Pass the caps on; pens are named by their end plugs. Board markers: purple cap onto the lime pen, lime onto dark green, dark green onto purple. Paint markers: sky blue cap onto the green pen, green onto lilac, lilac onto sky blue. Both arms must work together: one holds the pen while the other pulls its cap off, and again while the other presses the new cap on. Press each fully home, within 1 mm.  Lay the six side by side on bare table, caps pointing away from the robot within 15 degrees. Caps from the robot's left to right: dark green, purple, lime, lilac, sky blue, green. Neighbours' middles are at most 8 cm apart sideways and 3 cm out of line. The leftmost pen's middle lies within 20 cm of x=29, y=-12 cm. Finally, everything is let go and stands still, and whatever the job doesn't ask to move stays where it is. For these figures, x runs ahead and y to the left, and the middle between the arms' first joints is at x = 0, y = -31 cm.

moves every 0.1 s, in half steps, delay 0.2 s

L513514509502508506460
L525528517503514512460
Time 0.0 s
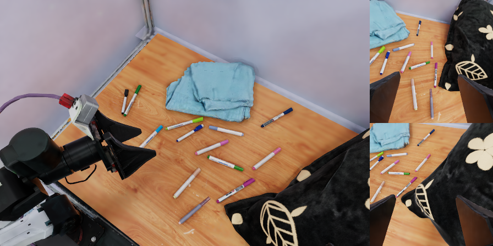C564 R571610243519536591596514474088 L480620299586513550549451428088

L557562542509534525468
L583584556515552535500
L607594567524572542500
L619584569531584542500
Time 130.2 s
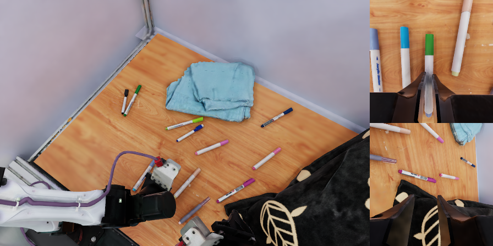C564 R525653262485554583554434553033 L486689284537575555583501444012

L507500515511494498490
L505500516511494498490
L505500516512494500490
L504500514511494498490
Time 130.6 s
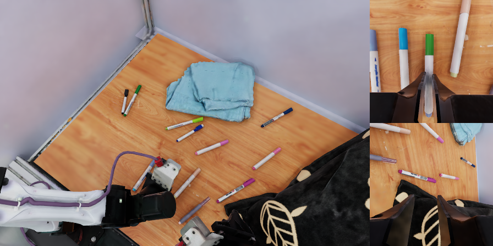C564 R525653262485554583554434553033 L486690285537575555583500444012

L504498510509496499490
L503498505
hold
hold
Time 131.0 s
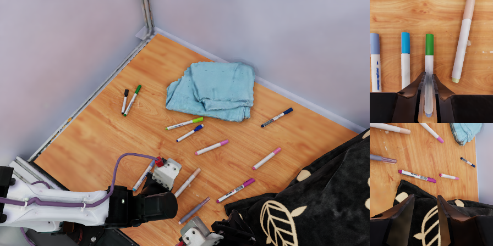C564 R525653262485554583554434553033 L487690286536572559584502446012

hold
hold
hold
L499500498498500501514
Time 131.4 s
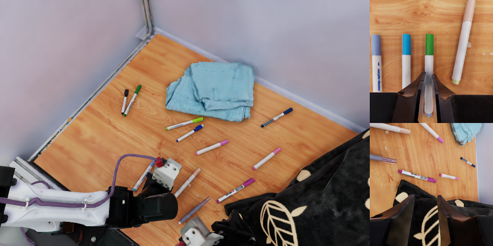C564 R525653262485554583554434553033 L487690287536571560584503446012

L499500498498500501514
L499500498498500501513
hold
hold
hold
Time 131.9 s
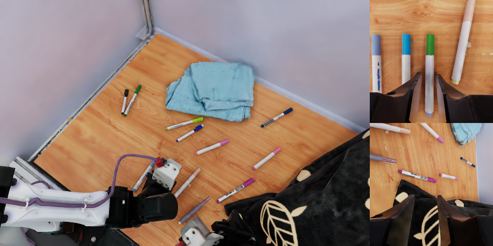C564 R525653262485554583554434553033 L487690287536571560584503446024

hold
L503492498500502496500
L507484500500502493500
L512472500500502488500
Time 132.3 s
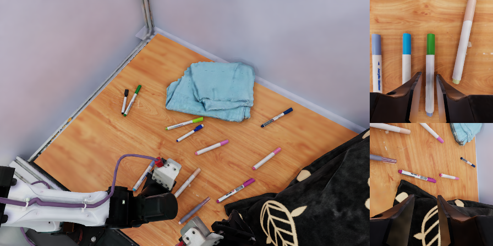C564 R525653262485554583554434553033 L487690287536571560584503447024

L514462500499502484500
L514446500499502484500
L512436500500502488500
L500422512500500493506
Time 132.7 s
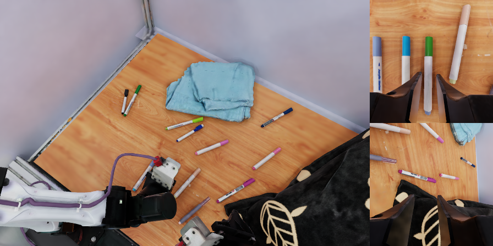C564 R525653262485554583554434553033 L488687287539570560585499447024

L499406524500500496506
L476424567500496500521
L452450608499494506517
L432482640498494511513
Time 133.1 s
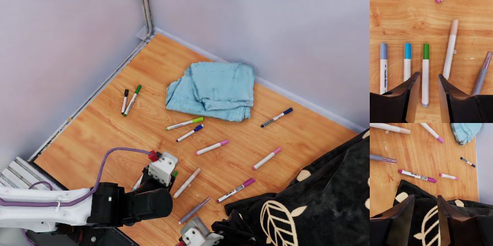C564 R525653262485554583554434553033 L489675288542567561585494447031

L429492646497498514500
L438494646498506511500
L450488650500510504500
L462482657503512501500
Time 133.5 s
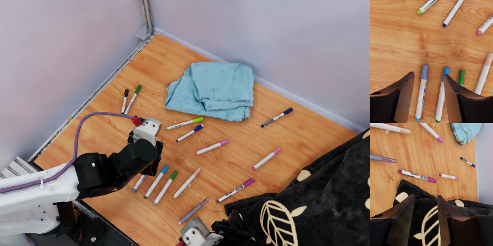C564 R525653262485554583554434553033 L476673310530571564592497461046

L467476665506510498500
L469474668508510497500
L467474672511508498500
L468482660511508498500
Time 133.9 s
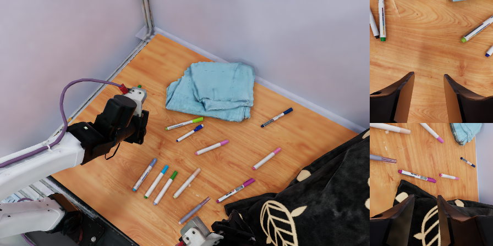C564 R525653262485554583554434553033 L464675333521575562595500468046

L468490648511508498500
L479506617511510498500
L484518595512512497500
L495516567511512495500
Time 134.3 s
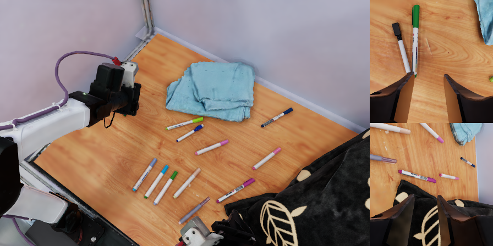C564 R525653262485554583554434553033 L456676356517576562596502472046

L501506554513512494500
L507486545515510493500
L510474541517510494500
L511470536516508495500
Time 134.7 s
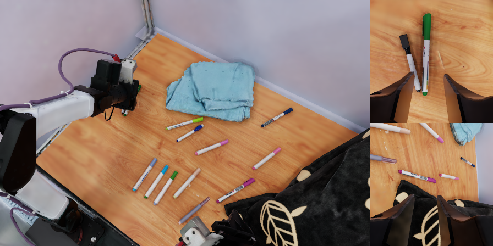C564 R525653262485554583554434553033 L453683362517578560595502470046

L509472532514508496500
L508474531513508494500
L508476531513508494500
L505478527511506495500
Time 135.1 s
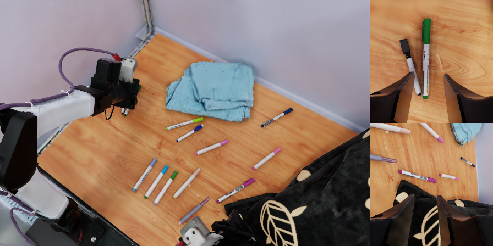C564 R525653262485554583554434553033 L453682363518577562595502469046

L505486518508504497500
L503494508
hold
L501504497
